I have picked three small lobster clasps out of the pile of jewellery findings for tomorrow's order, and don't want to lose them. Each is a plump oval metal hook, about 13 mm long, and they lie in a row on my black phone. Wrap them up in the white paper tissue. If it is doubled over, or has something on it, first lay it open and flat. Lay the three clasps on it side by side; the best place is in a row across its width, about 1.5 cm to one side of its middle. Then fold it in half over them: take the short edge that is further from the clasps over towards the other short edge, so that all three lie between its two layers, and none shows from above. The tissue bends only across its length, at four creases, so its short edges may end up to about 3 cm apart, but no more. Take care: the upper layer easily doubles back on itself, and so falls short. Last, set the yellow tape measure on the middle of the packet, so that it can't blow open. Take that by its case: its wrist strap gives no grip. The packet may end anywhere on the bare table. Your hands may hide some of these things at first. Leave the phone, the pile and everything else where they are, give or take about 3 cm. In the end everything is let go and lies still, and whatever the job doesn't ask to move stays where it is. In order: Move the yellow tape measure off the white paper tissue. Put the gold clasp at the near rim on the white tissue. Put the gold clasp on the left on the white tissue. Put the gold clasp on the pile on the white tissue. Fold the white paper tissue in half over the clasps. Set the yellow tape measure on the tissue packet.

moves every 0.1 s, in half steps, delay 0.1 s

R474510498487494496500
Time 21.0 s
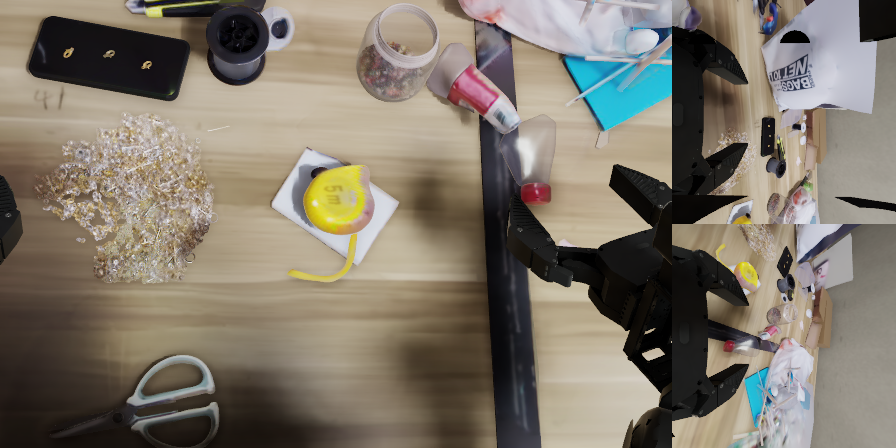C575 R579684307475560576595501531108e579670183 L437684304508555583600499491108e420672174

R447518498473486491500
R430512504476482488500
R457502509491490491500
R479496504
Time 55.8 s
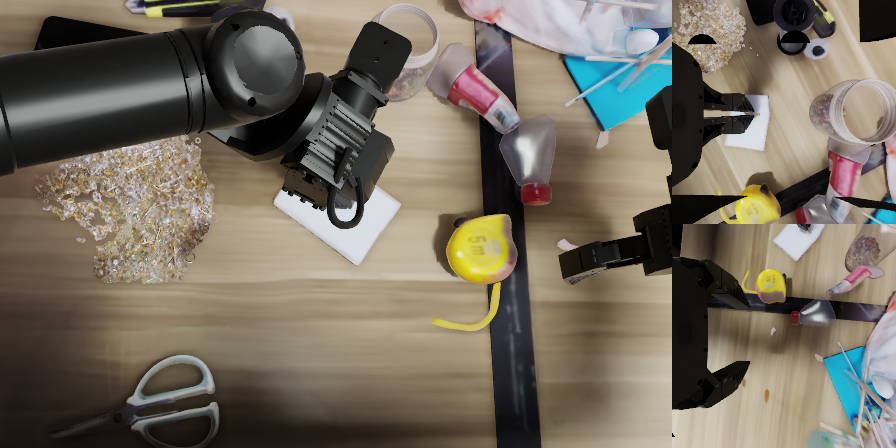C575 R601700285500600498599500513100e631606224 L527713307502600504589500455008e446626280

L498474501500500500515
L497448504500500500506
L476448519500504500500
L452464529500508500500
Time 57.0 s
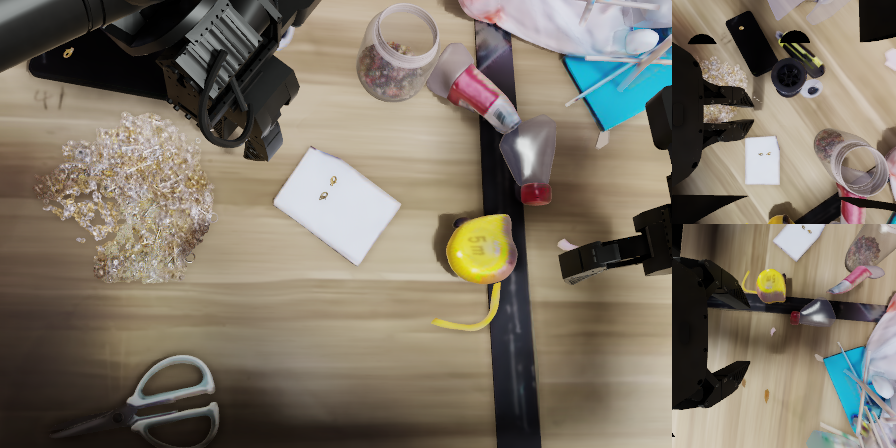C575 R601700285500600498599500513100e631606224 L501705319501600501580500440025e436619281

L441494537499508503500
L442496532497508499500
L440496536499508498500
L446494530499508498500e480466501
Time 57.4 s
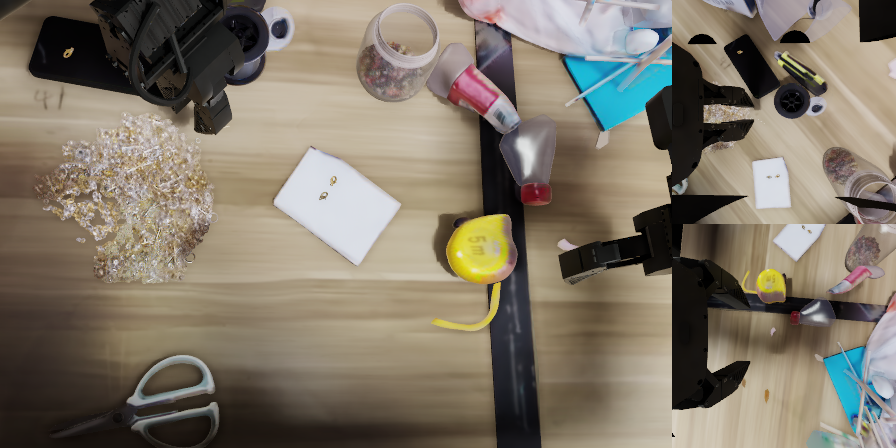C575 R601700285500600498599500513100e631606224 L488705326499600500575501434025e435616281

L446494530500508500500e479458502
L430496538505512504500
L436498533501510502500
L441498530500510500500
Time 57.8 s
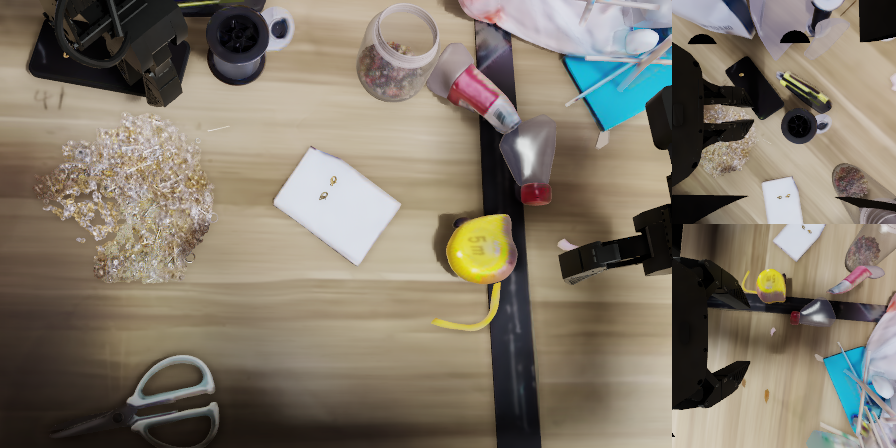C575 R601700285500600498599500513100e631606224 L476705333500600500570500429025e430611282

L438498532501510502500
L436498529501510502500
L444500527501510502500
L449502524501508502500
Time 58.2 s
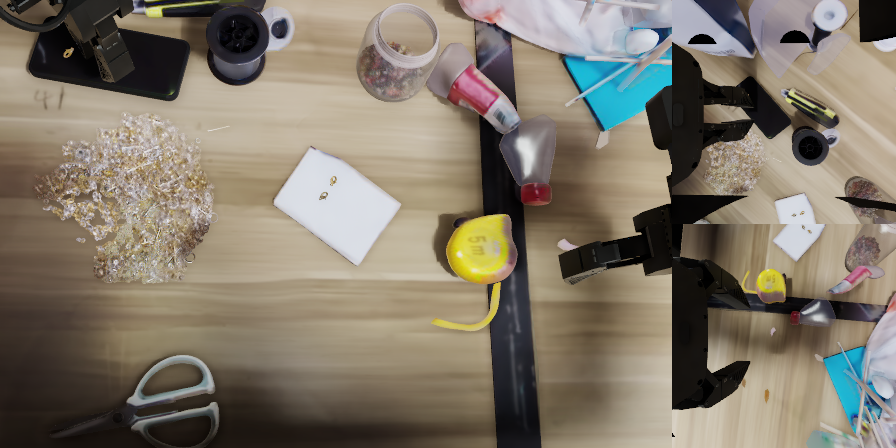C575 R601700285500600498599500513100e631606224 L465704339500600500564500423025e426607281

L458504519500506500500
L465502516500504500500
L472502515501504502500
L483506511
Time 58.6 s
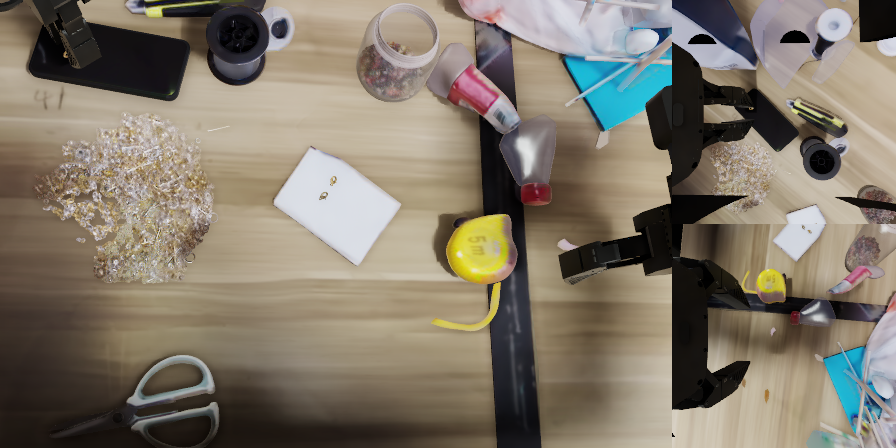C575 R601700285500600498599500513100e631606224 L458705342500600500560500420025e424606281

L491512505
L495516503
L496518500
L497516499
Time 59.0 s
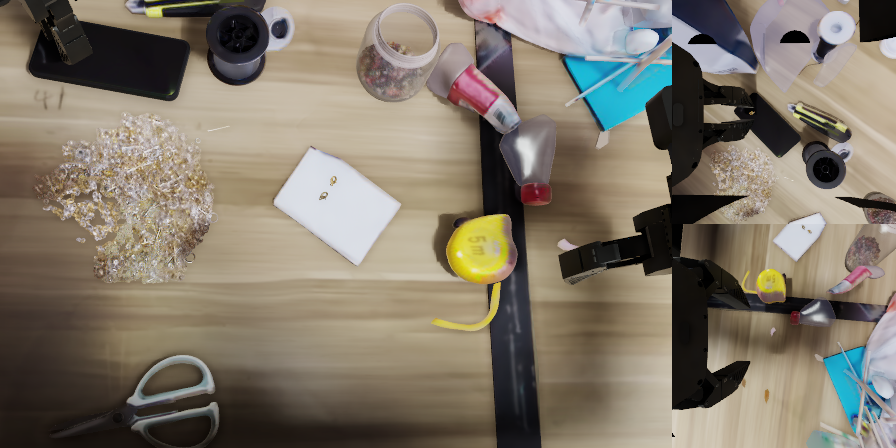C575 R601700285500600498599500513100e631606224 L456707344500600500560501420025e424607281

L498516501
L498512501
L497506499
L500502500
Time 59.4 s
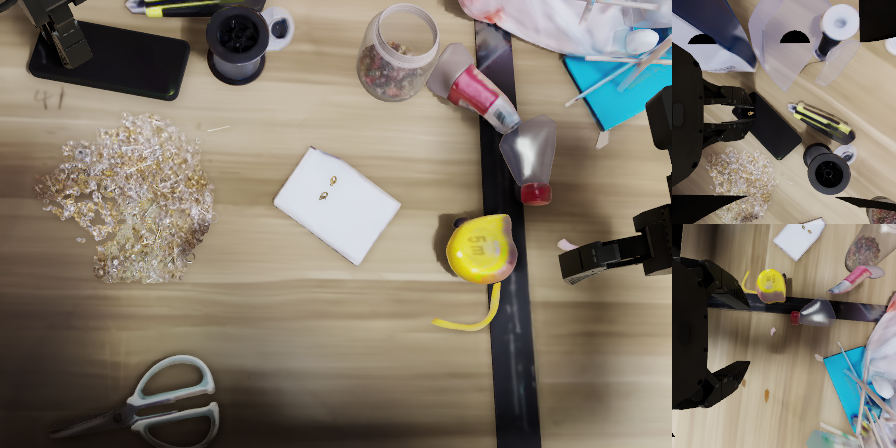C575 R601700285500600498599500513100e631606224 L455709344500600500560500420025e425608281

hold
hold
L500508500500500500495
L501514502500500500495
L498516501500500500495
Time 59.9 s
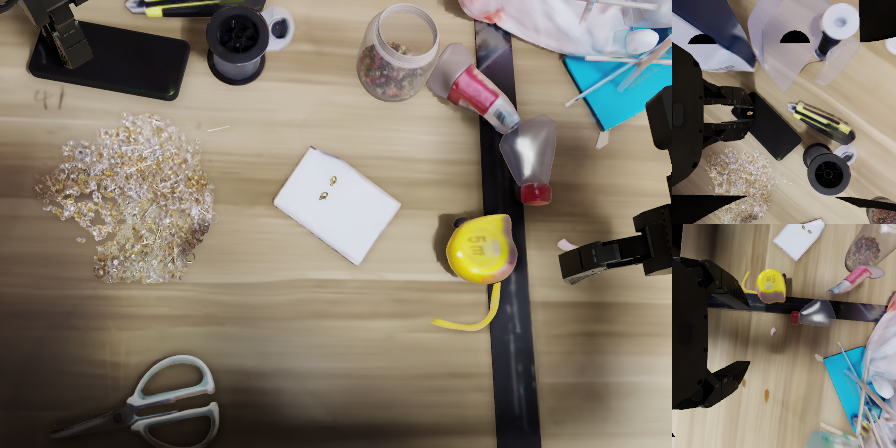C575 R601700285500600498599500513100e631606224 L455710344500600500560500420024e425609281

L500516500
L500510500
hold
hold
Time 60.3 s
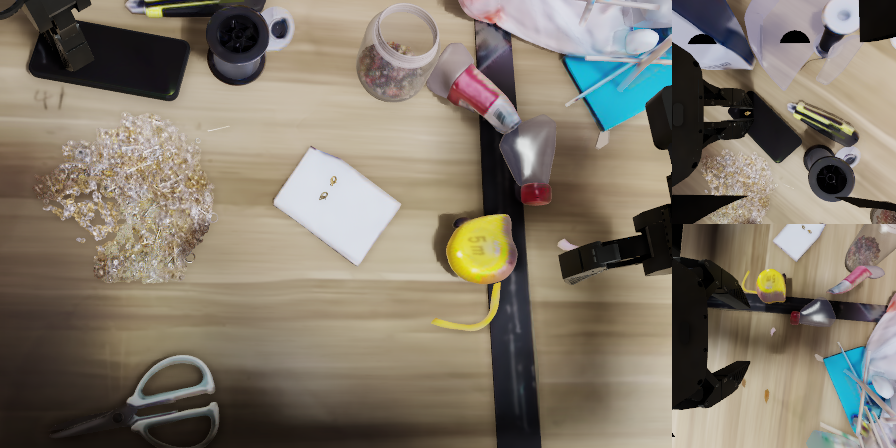C575 R601700285500600498599500513100e631606224 L455712344500600500560500420020e425610281

hold
L498502501500500500495
L498502501500500500495
L500502500500500500494
L499502498500500500494
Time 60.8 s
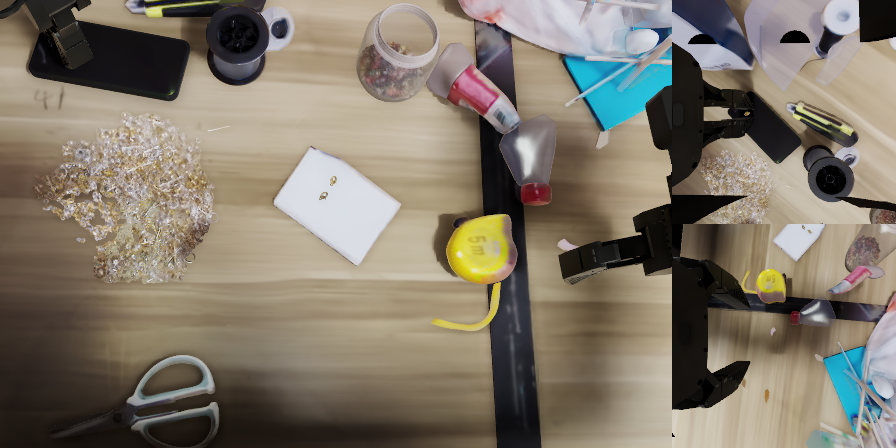C575 R601700285500600498599500513100e631606224 L456712344500600500560500420017e425610281

L499502498500500500494
L499502498500500500495
L499502498500500500495
L497502499500500500495
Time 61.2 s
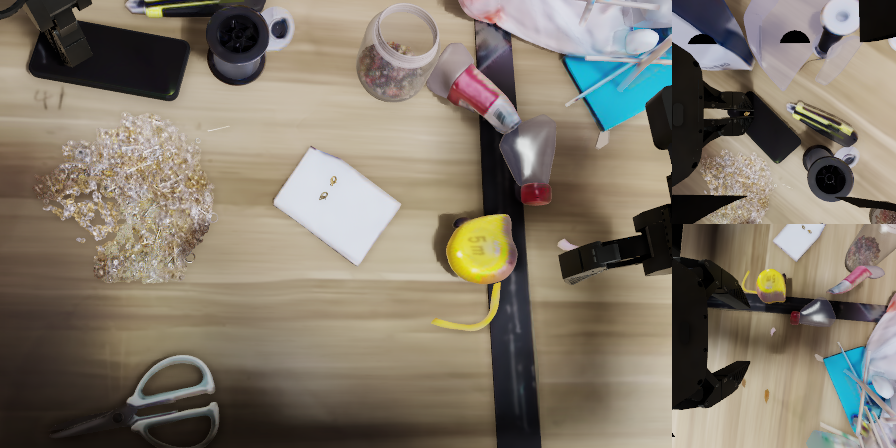C575 R601700285500600498599500513100e631606224 L456712344500600501560501420010e426610281

L497502499500498500495
L497502499500498500495
L499502498500500500495
L499502498498500501495
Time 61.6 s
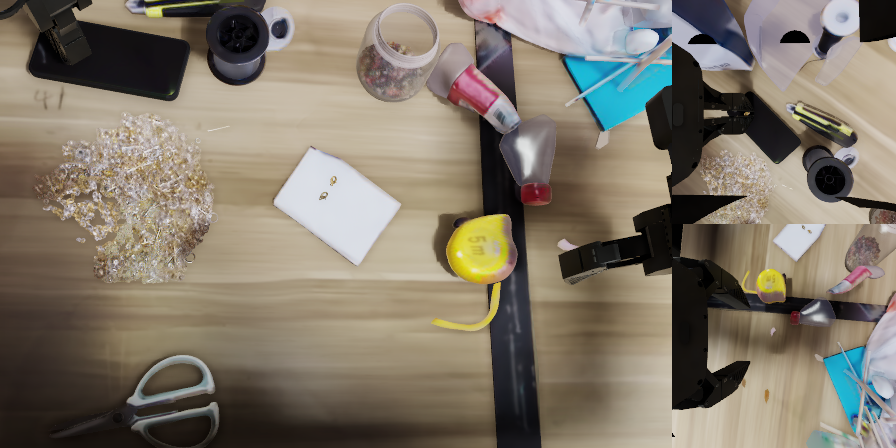C575 R601700285500600498599500513100e631606224 L456712344500600501560501420008e425610281

L499502498498500501507
hold
hold
hold
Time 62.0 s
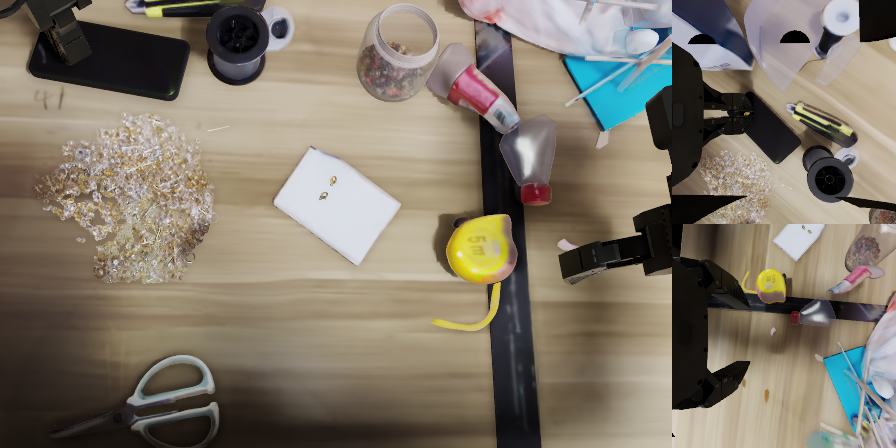C575 R601700285500600498599500513100e631606224 L456712344500600501560501420008e426610281

L501474497
L503448496
L530448489502494499500
L556464478503490496500
L553480477502494495500
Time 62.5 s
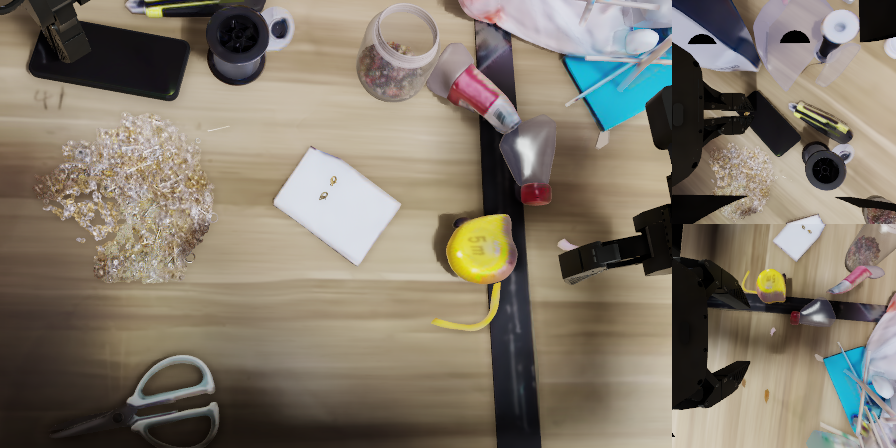C575 R601700285500600498599500513100e631606224 L458706342498600500563501422008e425607281

L551490476503494496500
L558494468501490497500
L566494466500490496500
L568492470501490497500
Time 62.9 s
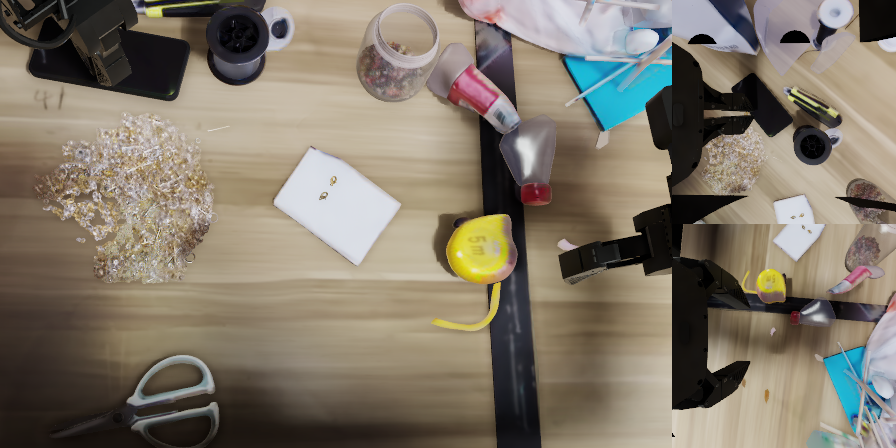C575 R601700285500600498599500513100e631606224 L468705335499600501568502426008e425609281

L567492468501490497500
L565494469502492495500e510500502
L561496471500490496500e508492503
L553494473503490501500
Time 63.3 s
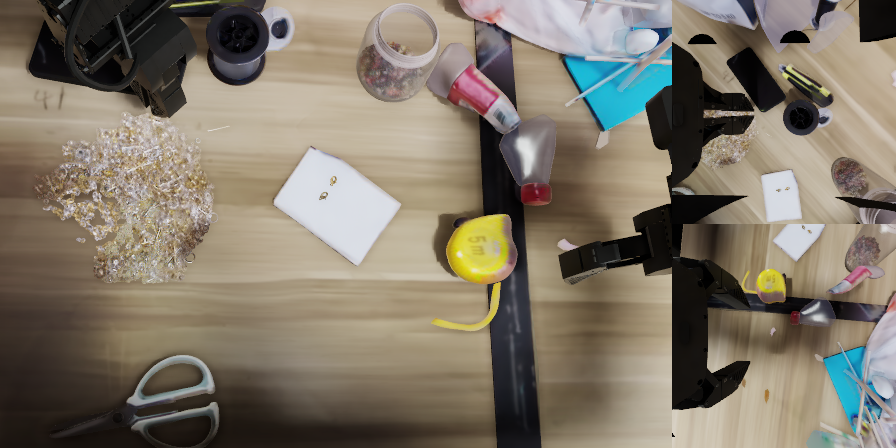C575 R601700285500600498599500513100e631606224 L482705327501600501573500432008e428613281

L556494473504490498500
L556496469502490499500
L560498464502490499500
L560498467502492499500
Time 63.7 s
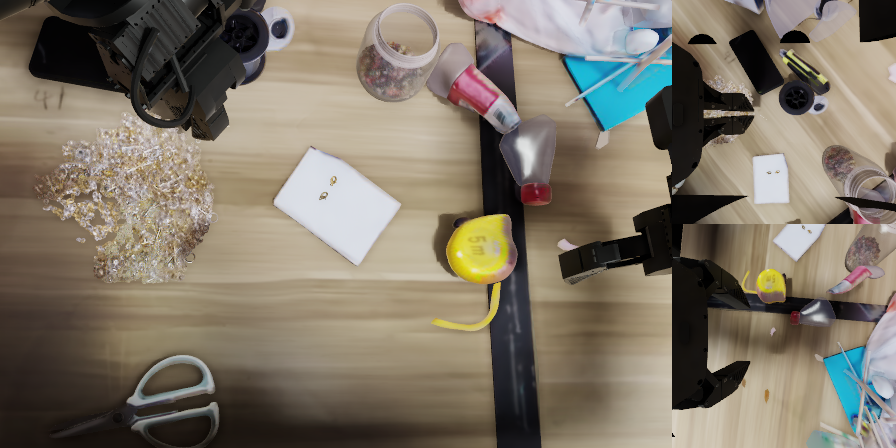C575 R601700285500600498599500513100e631606224 L493705321501600503579501439008e429613281

L559498465501492497500
L563496465501490497500
L560496464502492499500
L562496463502492499500
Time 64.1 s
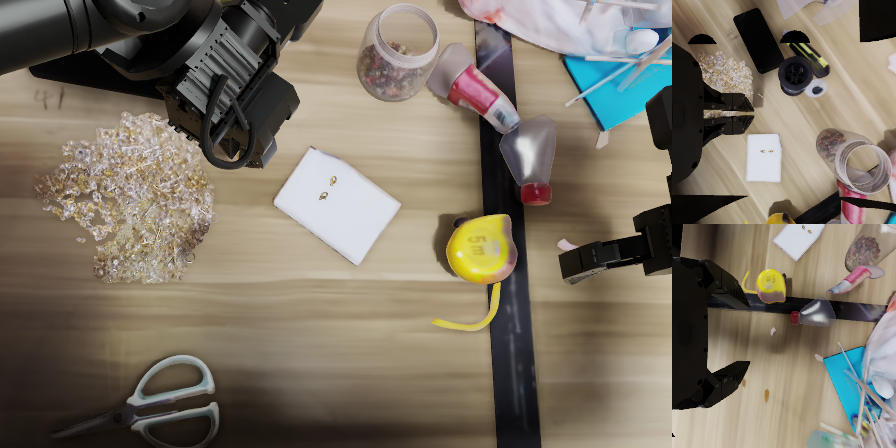C575 R601700285500600498599500513100e631606224 L505705314501600504583501445008e432615281

L564496463501490497500
L560496464501492497500e521528498
L556500469501492497500e523532497
L556504469500492496500
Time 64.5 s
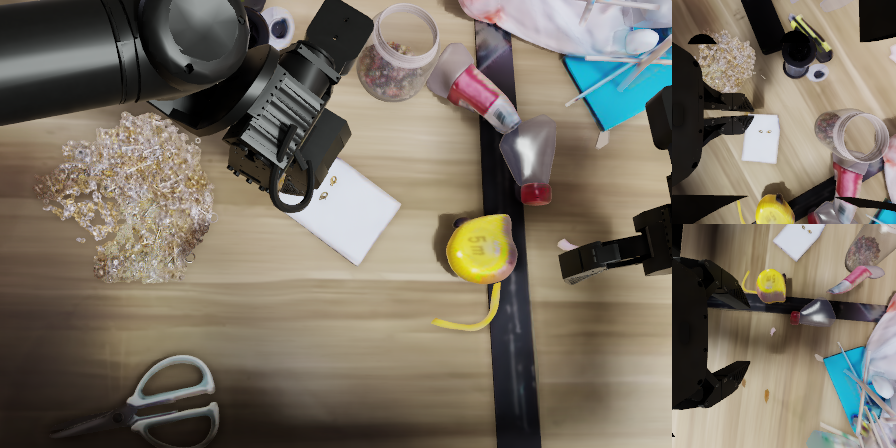C575 R601700285500600498599500513100e631606224 L516705307501600505587502451008e436619281

L545502474501494497500
L528498485
L515508494
L511516499
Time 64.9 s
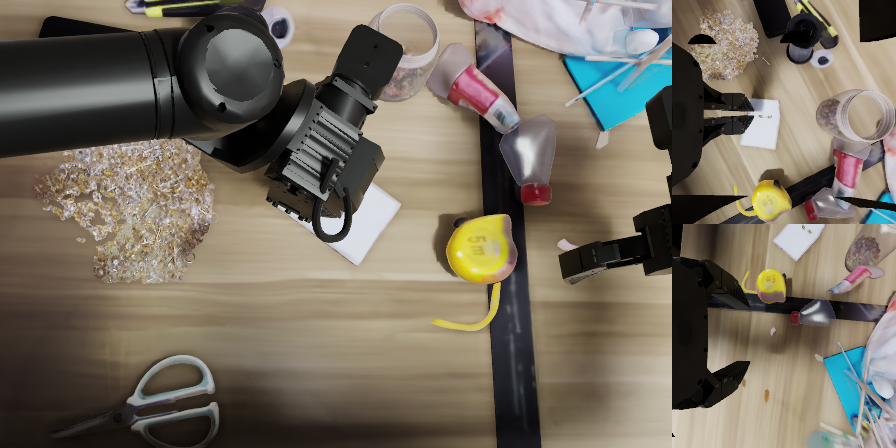C575 R601700285500600498599500513100e631606224 L523707303502600505589501454008e440622281

L509514500
L506512504
L505510504
L504510503
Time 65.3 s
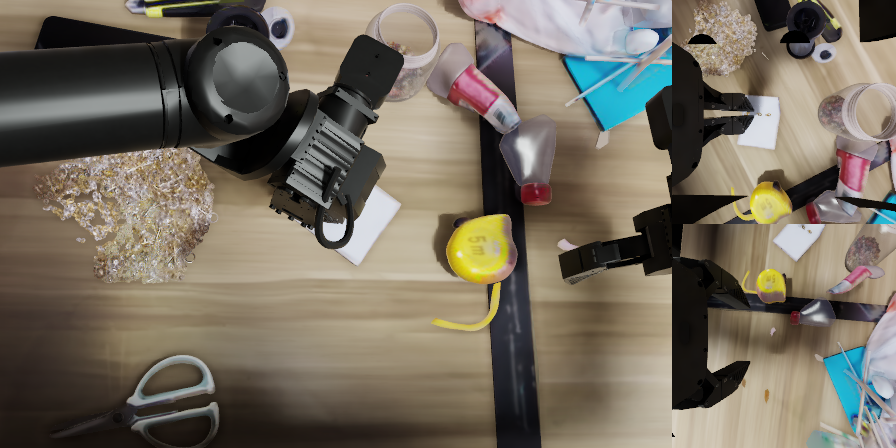C575 R601700285500600498599500513100e631606224 L524711302502600505589501454008e441624280

L505510504
L505510504
L504506503
L504500503
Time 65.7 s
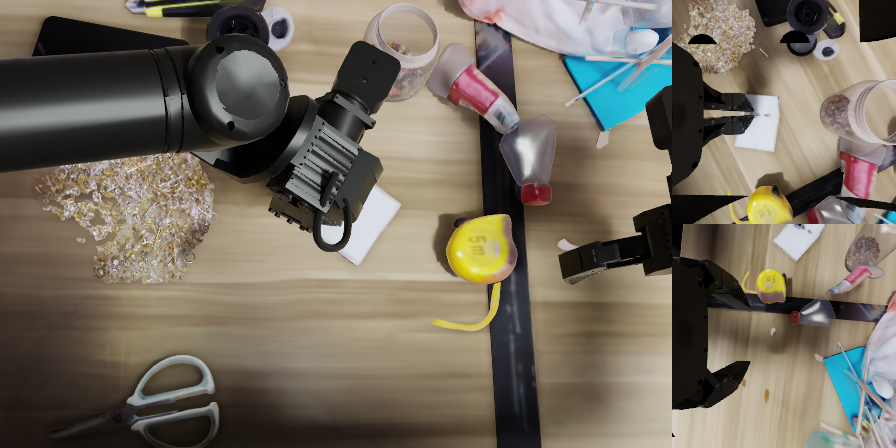C575 R601700285500600498599500513100e631606224 L523714302502600505589501454008e441625280

L505496504
L505496504
L505496504
L505496504
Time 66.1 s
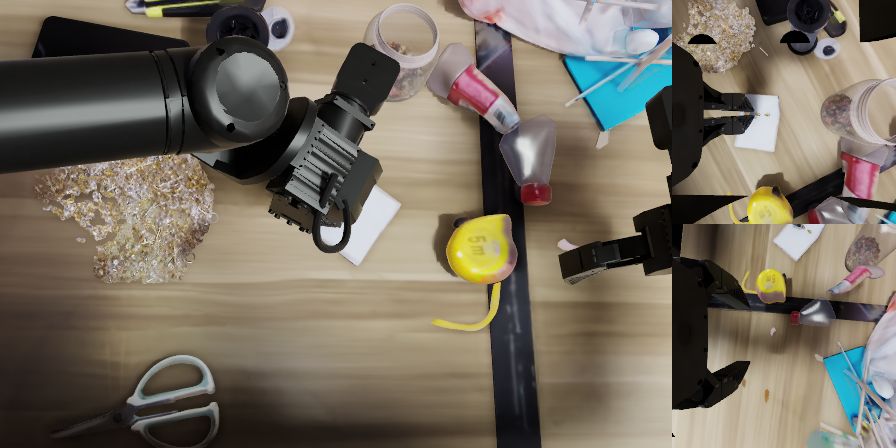C575 R601700285500600498599500513100e631606224 L524714302502600505589501454008e441626280

L502498504
hold
hold
hold
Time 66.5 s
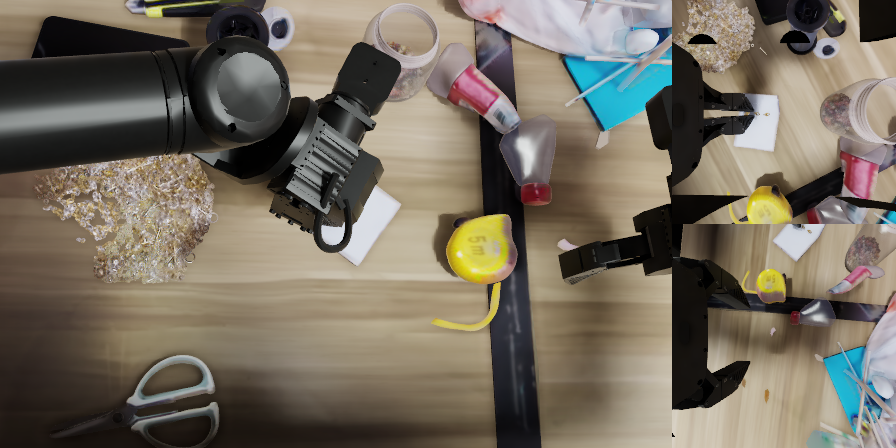C575 R601700285500600498599500513100e631606224 L524714302502600505589500454008e441626280

hold
hold
hold
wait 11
L500498500500500500519
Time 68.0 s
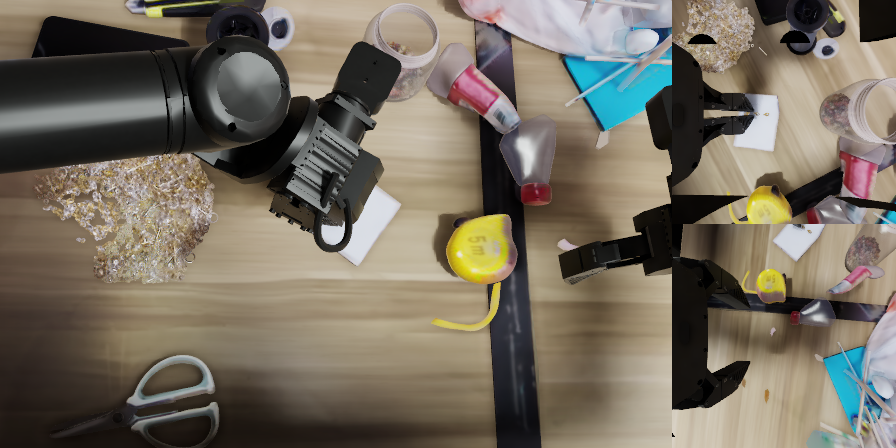C575 R601700285500600498599500513100e631606224 L524714302502600505589500454008e441625280

L500498500500500500519
L500468500500500500514
L500440500500500500505
L486434498
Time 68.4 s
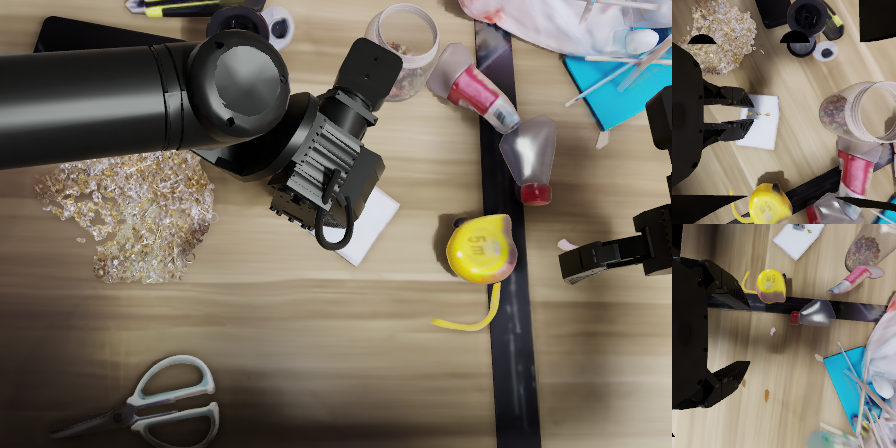C575 R601700285500600498599500513100e631606224 L524710302502600505589501454024e440624280

L468444494
L447466489
L438480485
L434488482
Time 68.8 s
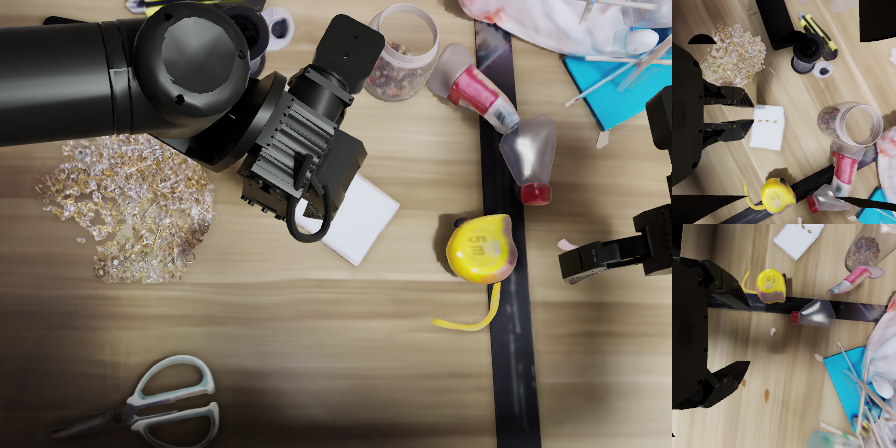C575 R601700285500600498599500513100e631606224 L516700301502600505589500455025e431619281

L434488482
L433490483
L433490483e437474483
L433490483e439470482
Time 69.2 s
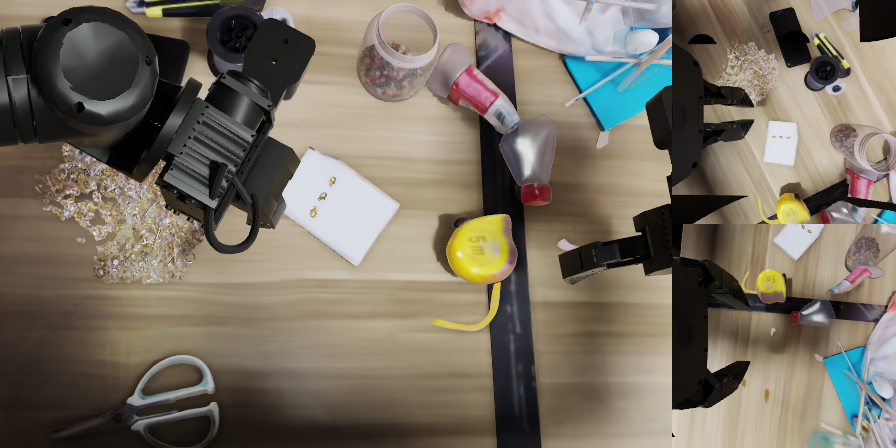C575 R601700285500600498599500513100e631606224 L502698298503600505589500455025e416618278

L428490483
L429492480
L432490481
L433490483
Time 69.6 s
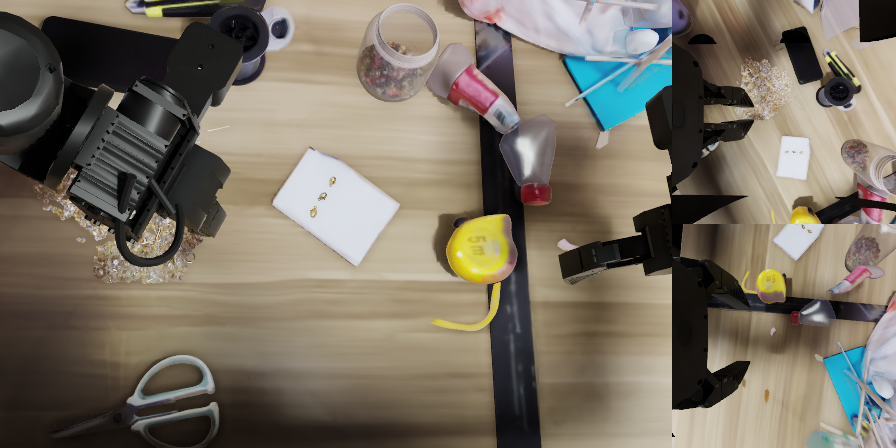C575 R601700285500600498599500513100e631606224 L487696295502600505589500455025e404614272

L438492485
L461496489
L469496489
L467496488e476484483
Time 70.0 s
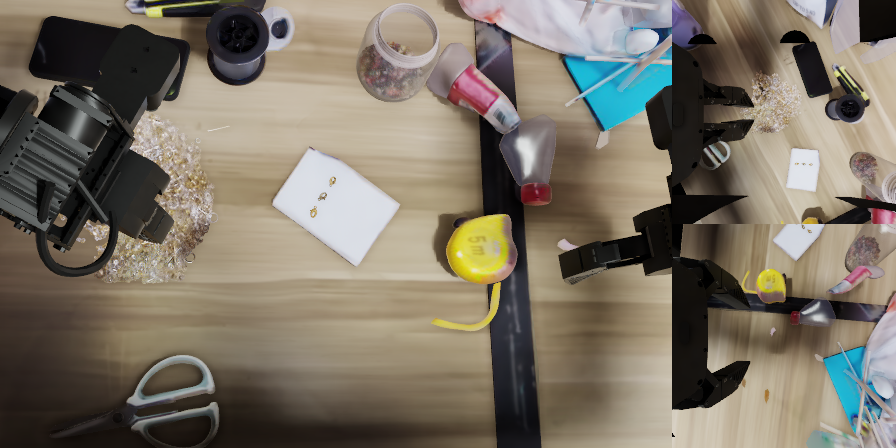C575 R601700285500600498599500513100e631606224 L477694293502600505589500455025e394612267

L467496492e477482482
L472496494
L478498493
L483500493
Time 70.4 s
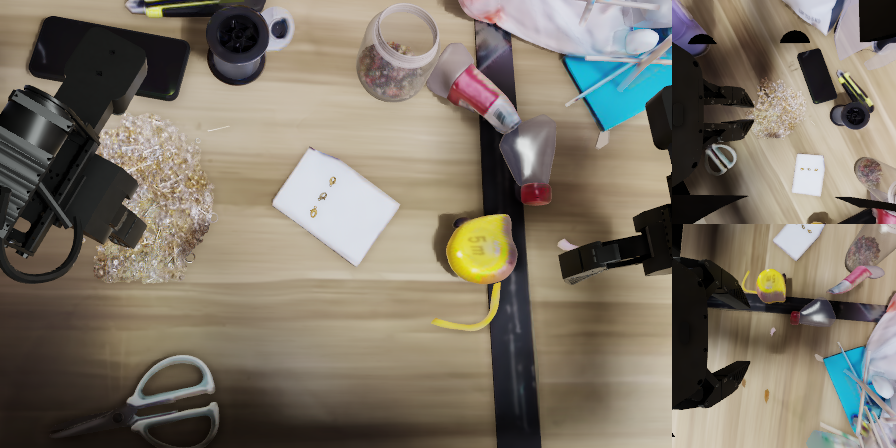C575 R601700285500600498599500513100e631606224 L471693292502600505589500455025e390610263

L486500494
L486500494
L486498494
L486498494
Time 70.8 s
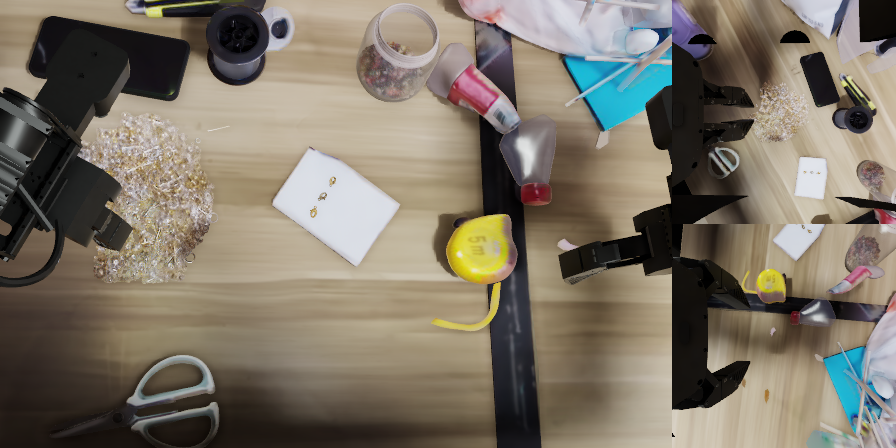C575 R601700285500600498599500513100e631606224 L468693291502600505589500455025e388609261

L491500496
L498502496
hold
hold
